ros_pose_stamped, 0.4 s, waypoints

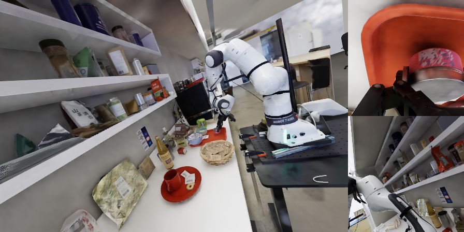R 376 -349 38, 58 4 -82, -8 100 -1, 65. Camera 237 763 547, 41 -89 -20, -88 -32 -36
pose: {position: {x: 0.3757, y: -0.3489, z: 0.0377}, orientation: {x: -0.037, y: 0.952, z: 0.009, w: 0.303}}
gripper: {position: 0.0653}

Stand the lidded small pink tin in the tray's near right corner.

pose: {position: {x: 0.3765, y: -0.3514, z: 0.0282}, orientation: {x: -0.038, y: 0.952, z: 0.009, w: 0.303}}
gripper: {position: 0.0254}
